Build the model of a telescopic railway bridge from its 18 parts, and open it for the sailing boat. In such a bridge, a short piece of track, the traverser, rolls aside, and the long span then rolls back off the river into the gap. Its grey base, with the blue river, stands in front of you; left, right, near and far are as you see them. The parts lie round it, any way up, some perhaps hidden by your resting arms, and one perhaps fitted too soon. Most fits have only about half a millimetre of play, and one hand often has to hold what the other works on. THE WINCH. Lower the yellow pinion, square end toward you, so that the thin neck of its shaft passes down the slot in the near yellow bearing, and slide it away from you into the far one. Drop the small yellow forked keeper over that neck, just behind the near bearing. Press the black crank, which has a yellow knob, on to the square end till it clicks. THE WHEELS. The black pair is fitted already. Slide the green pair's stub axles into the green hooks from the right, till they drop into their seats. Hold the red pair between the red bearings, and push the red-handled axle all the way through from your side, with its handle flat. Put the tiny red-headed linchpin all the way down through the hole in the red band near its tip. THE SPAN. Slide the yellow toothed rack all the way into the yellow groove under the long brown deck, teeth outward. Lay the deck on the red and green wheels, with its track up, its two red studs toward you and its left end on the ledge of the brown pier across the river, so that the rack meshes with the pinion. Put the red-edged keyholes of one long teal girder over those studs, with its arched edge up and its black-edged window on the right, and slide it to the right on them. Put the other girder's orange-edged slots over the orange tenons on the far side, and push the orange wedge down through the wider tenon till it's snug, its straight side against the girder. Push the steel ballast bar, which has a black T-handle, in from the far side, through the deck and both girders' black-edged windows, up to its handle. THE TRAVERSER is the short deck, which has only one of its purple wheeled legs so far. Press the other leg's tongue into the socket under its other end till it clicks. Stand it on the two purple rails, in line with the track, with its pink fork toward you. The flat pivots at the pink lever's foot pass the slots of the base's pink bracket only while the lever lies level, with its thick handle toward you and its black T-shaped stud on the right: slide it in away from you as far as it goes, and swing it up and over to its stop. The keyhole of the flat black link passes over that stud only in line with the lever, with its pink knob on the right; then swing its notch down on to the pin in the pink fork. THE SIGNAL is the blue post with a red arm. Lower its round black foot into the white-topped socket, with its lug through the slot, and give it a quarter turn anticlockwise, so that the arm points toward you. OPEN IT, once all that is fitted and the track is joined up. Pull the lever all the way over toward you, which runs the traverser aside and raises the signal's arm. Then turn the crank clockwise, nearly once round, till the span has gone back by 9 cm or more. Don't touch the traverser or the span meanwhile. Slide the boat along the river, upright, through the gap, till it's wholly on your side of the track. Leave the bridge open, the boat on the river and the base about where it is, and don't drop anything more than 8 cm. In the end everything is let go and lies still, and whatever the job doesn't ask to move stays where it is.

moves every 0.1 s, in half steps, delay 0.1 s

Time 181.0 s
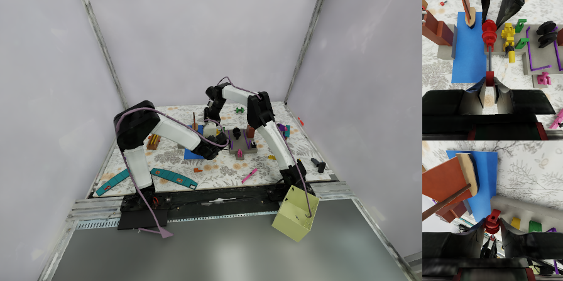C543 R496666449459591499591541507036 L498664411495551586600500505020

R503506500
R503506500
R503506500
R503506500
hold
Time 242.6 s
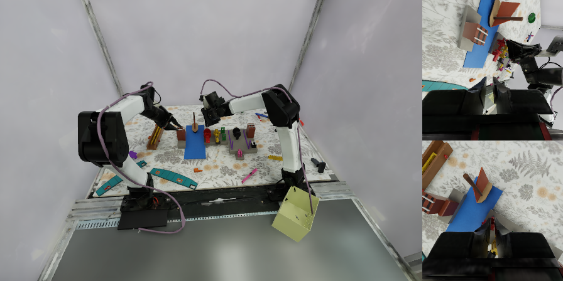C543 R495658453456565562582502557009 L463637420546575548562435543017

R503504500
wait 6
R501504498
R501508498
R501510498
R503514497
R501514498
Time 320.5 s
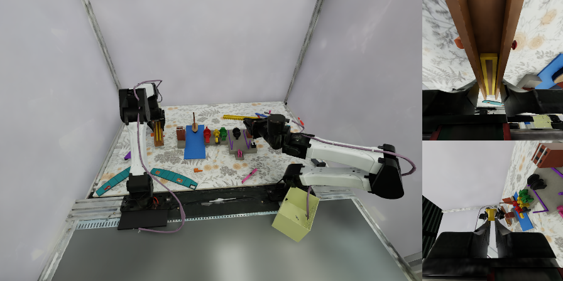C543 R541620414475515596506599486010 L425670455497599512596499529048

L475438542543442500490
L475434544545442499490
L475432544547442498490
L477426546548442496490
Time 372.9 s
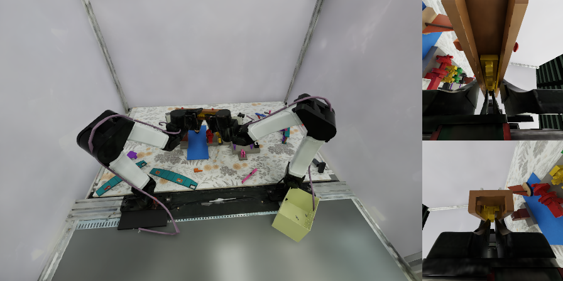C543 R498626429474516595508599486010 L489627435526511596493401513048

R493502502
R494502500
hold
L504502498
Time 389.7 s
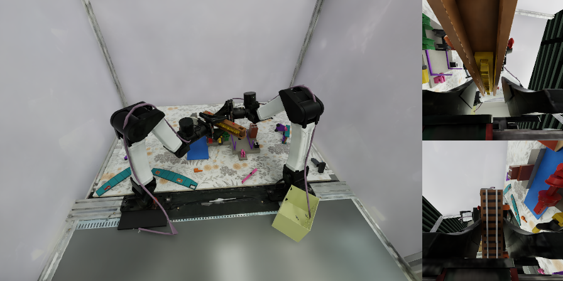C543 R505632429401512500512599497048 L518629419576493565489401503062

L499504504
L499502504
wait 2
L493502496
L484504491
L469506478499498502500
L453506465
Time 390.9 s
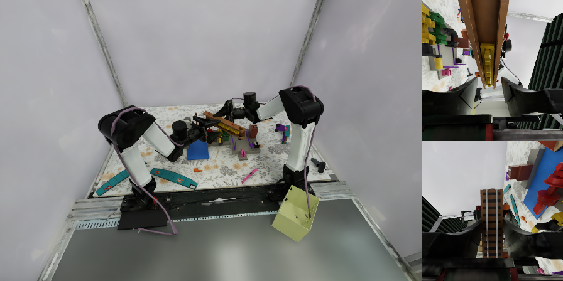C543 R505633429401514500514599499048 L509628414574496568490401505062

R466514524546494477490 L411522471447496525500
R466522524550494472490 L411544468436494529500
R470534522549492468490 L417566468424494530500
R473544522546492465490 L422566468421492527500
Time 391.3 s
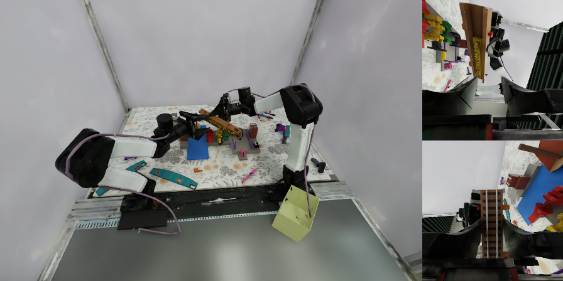C543 R499632432402522501521595523048 L494623411569511571495402520062

R479548521544490464490 L426558466421490522500
R482550521544488461490 L429552460423488519500
R487546518544486461490 L433546455426488513500
R488542516544484461490 L434540454428486510500
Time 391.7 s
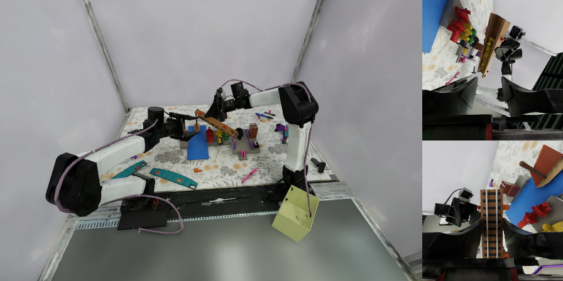C543 R495635435406535503533584544048 L483626409561537570499412547062

R492540512544480464490 L438532452429484505500
R495540509544478464490 L442526451431482504500
R496540507544476467490 L446520449433480501500
R499536507544474467490 L448518450435480499500
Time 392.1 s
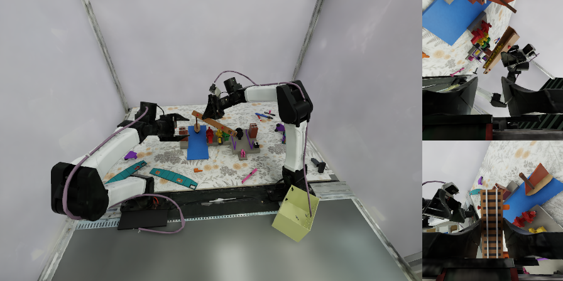C543 R493637437412547504539567563048 L474627406553556564495427569062

R499532507544472470490 L458520454442482497500
R498530509546470471490 L468520457450486497500
R499530507545468472490 L486516461466494497500
R498532506545464475490 L495510466477498496500
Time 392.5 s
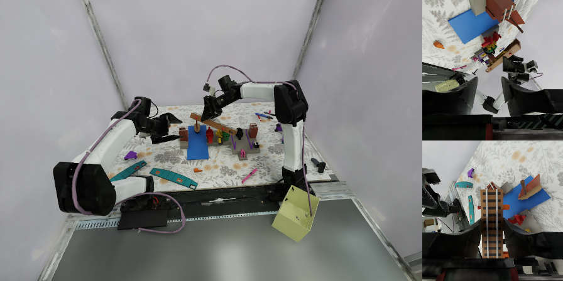C543 R491639438417556504537547580048 L468629403547569555488443582062

R496532507544462477490 L500502476485500495500
R493532508544460480490 L500498482490500497500
R492532509543458481490 L500496484493500496500
R489532509543456481490 L500494487493500496500
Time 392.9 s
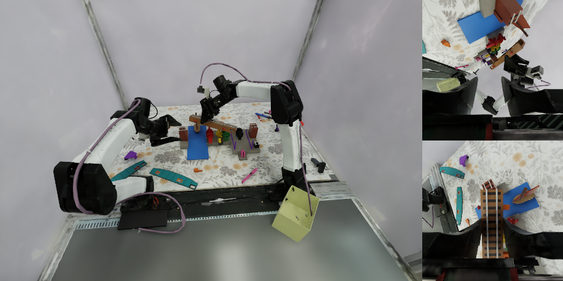C543 R490642439422562503525528593048 L467630401547571552488447584062

R487534510541454483490 L499494489495500496500
R484538510540454484490 L499496492
R489532507529464488490 L500500494
R492532503522470490490 L503500497
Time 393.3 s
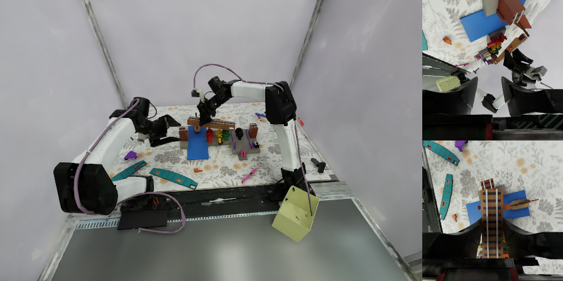C543 R487646440425566499508510599048 L467629400548572550487449585062

R495530503516476490490
R493526505515478492490
R492526503512480492490
R492524501511482493490
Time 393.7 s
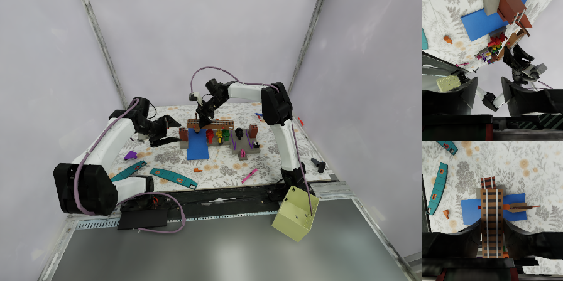C543 R486649441427568497500504600048 L467629400548572550487449585062

R493522499508486494490
R494522498505490494490
R493522496504492495490
R494518498503494497490
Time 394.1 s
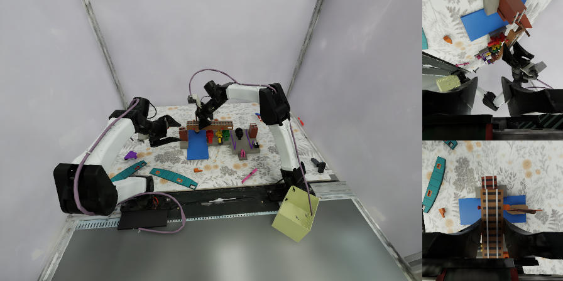C543 R485651440428569496496502600048 L467629400548572550487449585062

R496516499503494497490
R497514500503496497490
R499514502503496497490
R499514502503496497490
R497514500503496497490
R497514500
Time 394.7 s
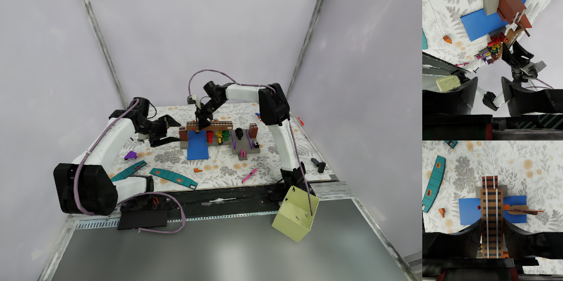C543 R485652440428569495496502600048 L467629400548571551487449585062

R497510500
hold
R500496503
R500492503
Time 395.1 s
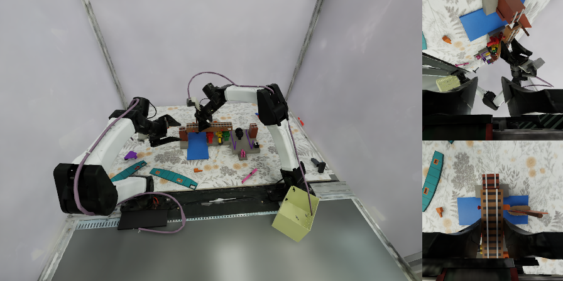C543 R484654440429570495494501600048 L467629400548571551487448585062

R500492503
R502492501
R502494501
hold
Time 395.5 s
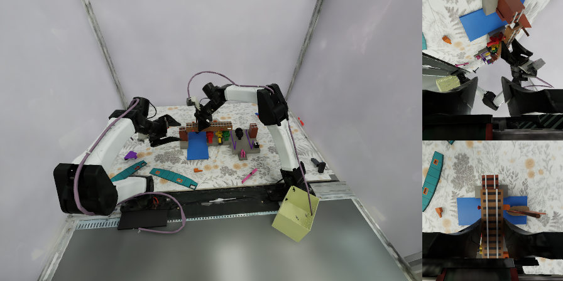C543 R484653440429570495494501600048 L467629400548571551487448585062

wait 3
R501502498
R501506498500500500490
R500512497
R500518497503498500490
R500518497
R498522496
R497524495
R498524493
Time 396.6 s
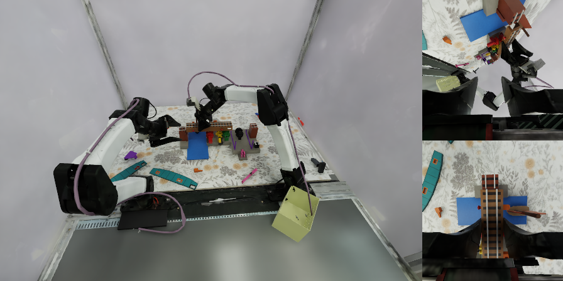C543 R484654440429570495494500600048 L467629400548571551487449585062

R498520493
R498518493
R498516493
R497514495
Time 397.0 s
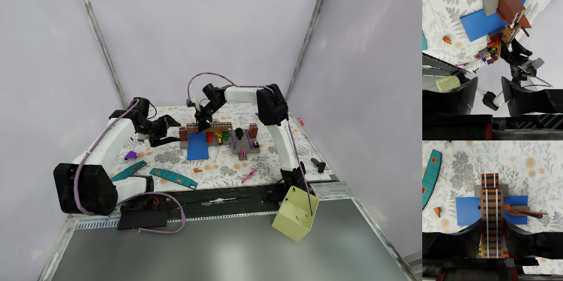C543 R484655440429570495494500600048 L467629400548571551487449585062

R498516493
R498512493
R498506496
hold
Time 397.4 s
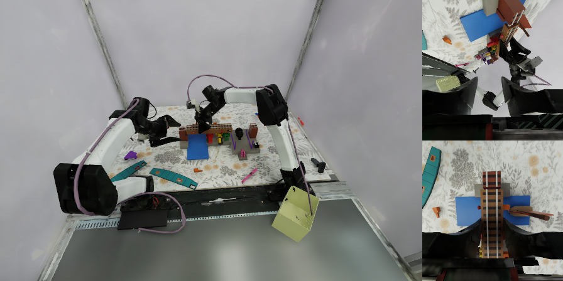C543 R484657439429571495493501600048 L467629400548571551487449585062

R499494504
R500496503
R502496501
hold
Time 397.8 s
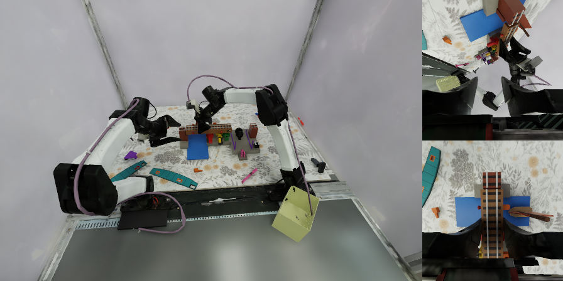C543 R484657439429570495493500600048 L467629400548571551487449585062

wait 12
R502500501
R502504501
R502504501
hold
hold
R502504501
hold
R500504500
hold
hold
R499504502
R497506500
R497506500
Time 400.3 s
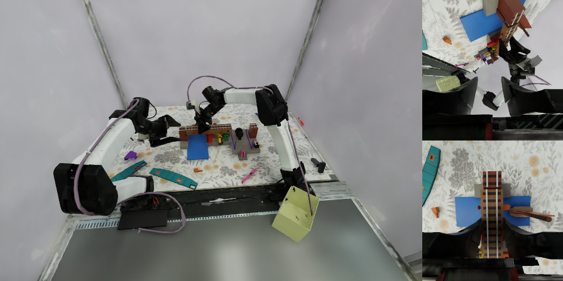C543 R484658439429570495493500600048 L467629400548571551487449585062

R497504500
hold
hold
R499506502
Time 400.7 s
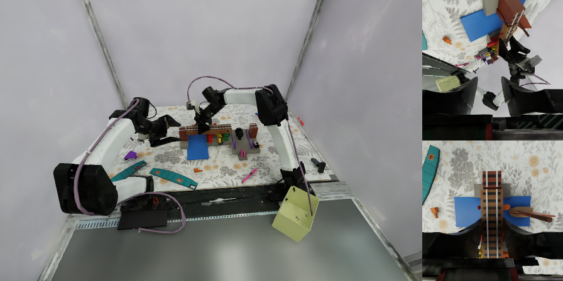C543 R484658439429570495493500600048 L467629400548571551487449585062

R499508502
R500508500
R500510500
R501508498
R500506500
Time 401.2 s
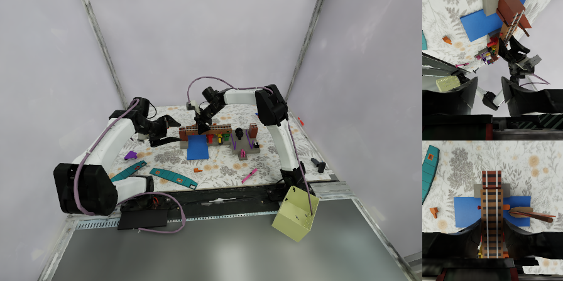C543 R484658439429570495493499600048 L467629400548571551487449585062

R500506500
R500506500
R500506500
R500506500
R500506500
R500506500
R500504500
R500504500
R500504500
R500504500
R500504500
R500504500
R500504500
R500504500
R500504500
hold
R500504500
R500504500
R500504500
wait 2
R497504500
R494504500
R493502499
R490502499
R490502499
R490502499
R490502499
R490502499
R491502498
R496502499
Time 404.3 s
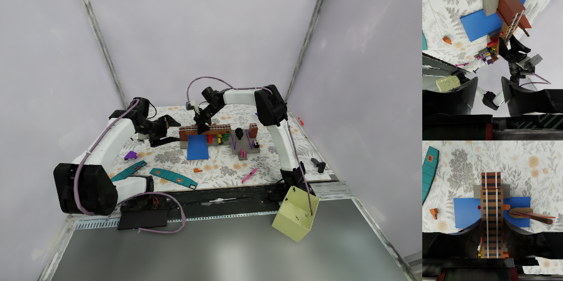C543 R483658440429570495493500600048 L467629400548571551487449585062

hold
hold
R501500498
R503498500
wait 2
R503498500500500500517
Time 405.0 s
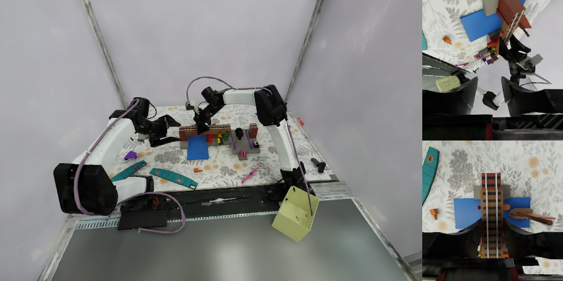C543 R483658440429570495493500600048 L467629400548571551487449585062

R503498500500502500517
R503498500500502500516
R504496498
R503494497
